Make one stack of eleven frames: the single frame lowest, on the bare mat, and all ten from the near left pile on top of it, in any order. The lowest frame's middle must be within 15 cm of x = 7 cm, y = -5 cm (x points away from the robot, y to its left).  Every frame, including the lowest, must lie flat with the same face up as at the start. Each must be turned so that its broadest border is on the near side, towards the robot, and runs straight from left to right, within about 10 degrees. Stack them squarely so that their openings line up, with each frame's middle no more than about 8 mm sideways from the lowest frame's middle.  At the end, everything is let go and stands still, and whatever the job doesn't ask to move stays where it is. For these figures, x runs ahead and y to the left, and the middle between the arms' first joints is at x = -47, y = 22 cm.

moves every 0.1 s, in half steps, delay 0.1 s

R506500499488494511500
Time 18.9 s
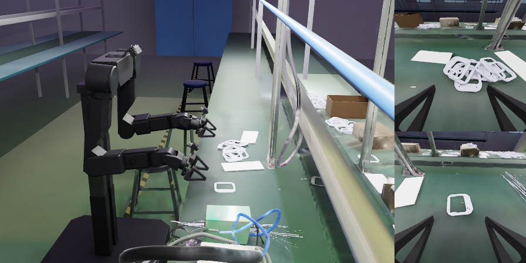C520 R508686631591540487487498401099e388678635 L522683749592538491491499400099e404679772

R508504498478488522500
R520488499474482521500
R522484495474482521500
R520488499474480521500
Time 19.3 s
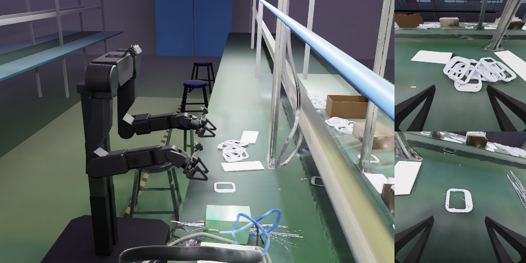C520 R509688631583554488497483401099e392677629 L522683749592538491491499400099e404679772

R518490498474478521500
R518492495476478522500
R519494493476480522500
R518502495478478522500
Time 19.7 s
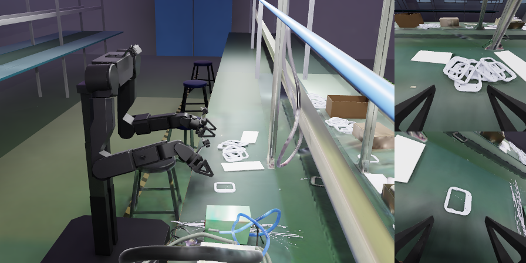C520 R512686631575565489515467407099e402674619 L522683749592538491491499400099e404679772

R517504497482476524500
R514506493481476526500
R518502490481476526500
R517506492483474525500
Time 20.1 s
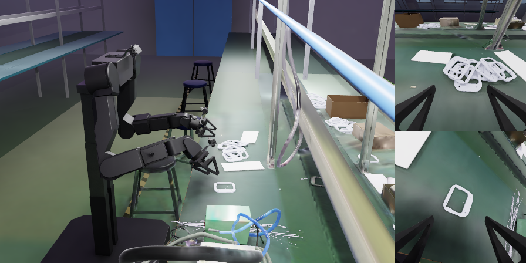C520 R515686631564577492538459417099e412669611 L522683749592538491491499400099e404679772

R518506490482474524500
R515510488483474525500
R515510491486474524500
R513510487485474526500
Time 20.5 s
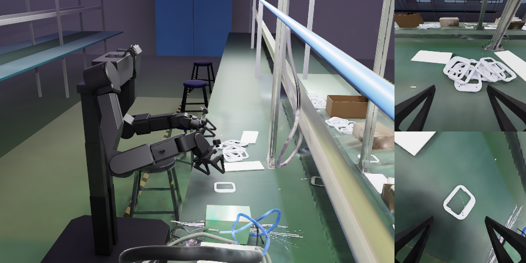C520 R518686632551586494560459432099e423662604 L522683749592538491491499400099e404679772

R513512487488474526500
R516512487489474524500
R513514484490474527500e558440466
R513514484490472527500e561434469
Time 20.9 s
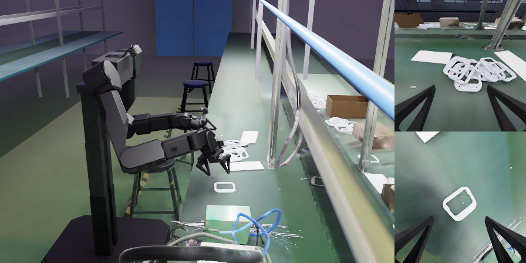C520 R521687632537593497580466450099e434654600 L522683749592538491491499400099e404679772

R512514474488472526500
R512516482492474526500
R510518485494474527500
R512516489497474527500e564430497
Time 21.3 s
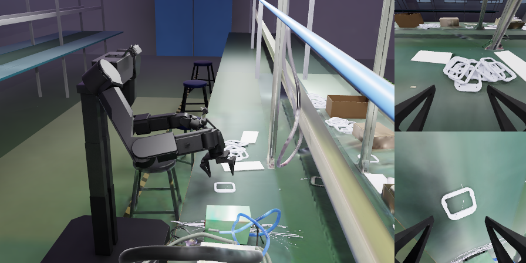C520 R523688630522598497594478472099e446642597 L522683749592538491491499400099e404679772

R515514495498472525500e570426506
R512512482495470526500
R512516482500474526500
R506524492498488518500
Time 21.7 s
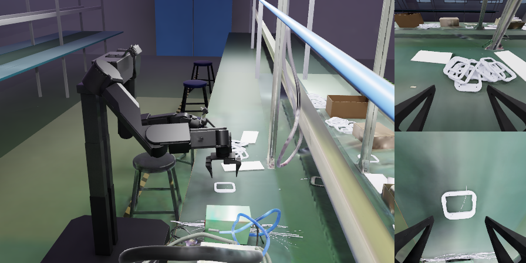C520 R526689630506600501600494497099e459630599 L522683749592538491491499400099e404679772

R501524498500502507500e520474506
R494526494e507476493
R492522476491500503500
R497506479
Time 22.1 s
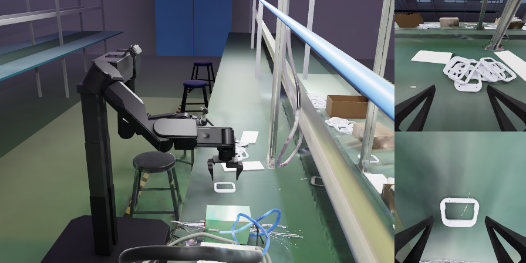C520 R526694632500600501600500501099e464626603 L522683749592538491491499400099e404679772

R497508486
R498514489e506482494
R496518488e506480494
R495508478
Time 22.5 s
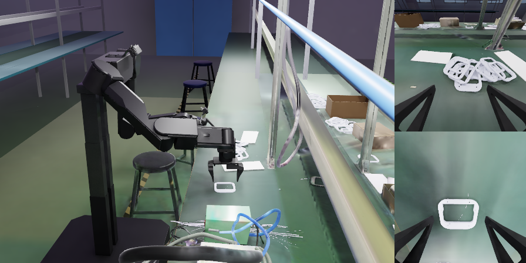C520 R527696632501600501600499501099e465625603 L522683749592538491491499400099e404679772

R497504483
R498502484
R497502486
R497502483
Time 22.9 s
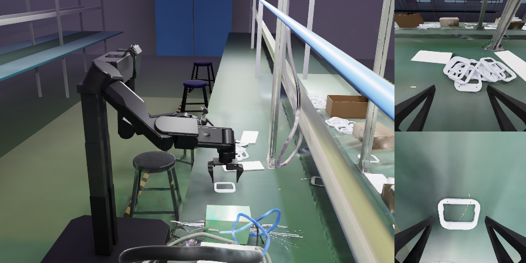C520 R527696632500600501600500501099e466624603 L522683749592538491491499400099e404679772

R497502486
R499500487
R499500494
hold
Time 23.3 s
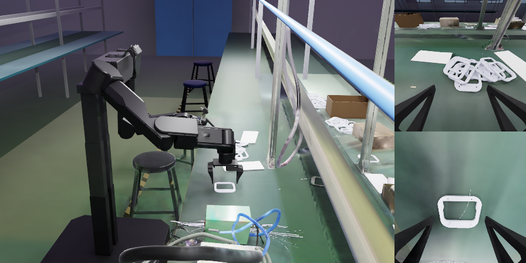C520 R526696630500600500600500500099e465623602 L522683749592538491491499400099e404679772

hold
hold
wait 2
R499508502
R499514502503500499500
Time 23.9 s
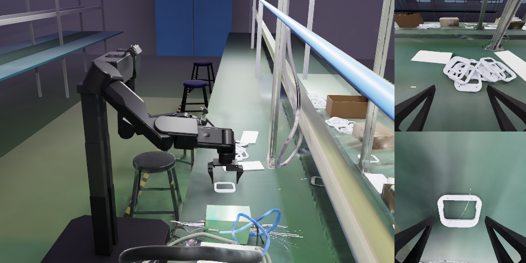C520 R526696630500600500600500500099e465623602 L522683749592538491491499400099e404679772

R496518499
R493518500
R496520499e507492504
R494522501e510490507
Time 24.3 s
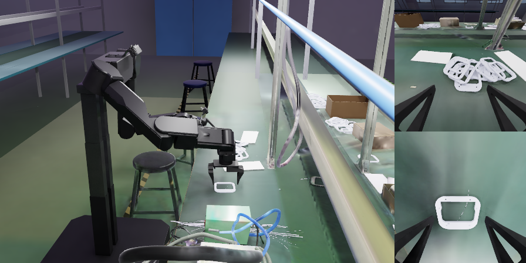C520 R527698630501600502600499499099e465623602 L522683749592538491491499400099e404679772

R494518494
R503502495
R501502496
hold
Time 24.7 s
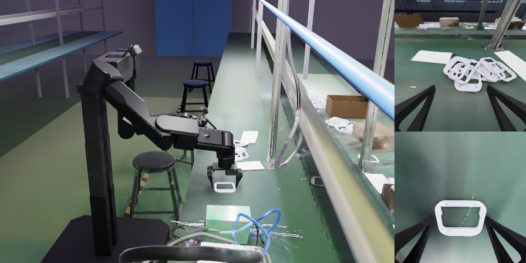C520 R526701630500600502600500500099e466622603 L522683749592538491491499400099e404679772

hold
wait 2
R500502500500500500481
R500502500500500500481
R500502500499500502491
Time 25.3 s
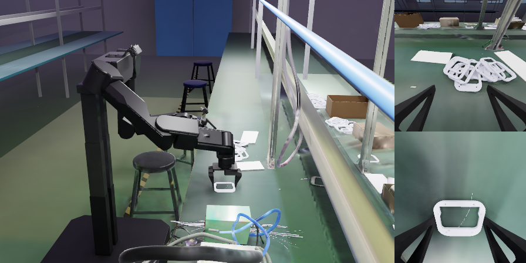C520 R526701630500600502600500500089e466622603 L522683749592538491491499400099e404679772

R499500502500500500494
R500500500500502500494
R498502506502500501494
R498502506502500501504
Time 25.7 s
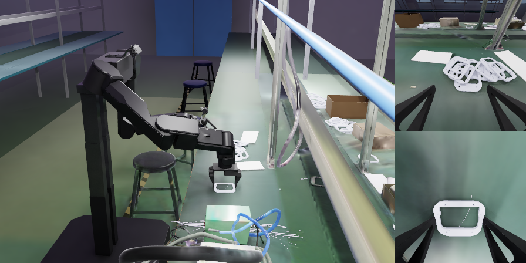C520 R526701629500600500600500499087e466622603 L522683749592538491491499400099e404679772

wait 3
R501490503
R502482501
R502472501
R505458503
